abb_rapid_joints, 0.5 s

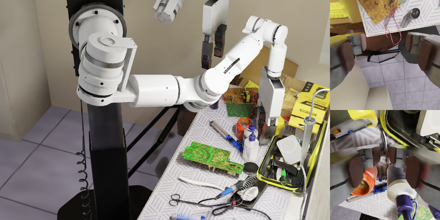R joints 164 -106 30 36 54 -97 -132, 586 -137 22, -2 1 -100, -6 -100 -1, 33. L joints -137 -92 136 -106 -46 133 -33, 463 233 155, 0 0 -100, -64 -77 0, 101. Torso joints 362. Base. Camera 6 -1626 1310, 11 80 -60, 99 -14 0
T_ROB_R: MoveAbsJ [164.0,-106.4,30.3,36.3,54.3,-96.6,-132.4], vmax, fine, tool0;
T_ROB_R: g_MoveTo 32.9;
T_ROB_L: MoveAbsJ [-137.4,-91.9,136.1,-105.8,-45.9,133.3,-33.2], vmax, fine, tool0;
T_ROB_L: g_MoveTo 101.0;
Set_torso [361.9];
Set_base [0.0,0.0,0.0];

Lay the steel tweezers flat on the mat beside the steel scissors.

T_ROB_R: MoveAbsJ [163.8,-106.5,30.1,35.6,54.3,-95.9,-132.8], vmax, fine, tool0;
T_ROB_R: g_MoveTo 32.8;
T_ROB_L: g_MoveTo 100.7;
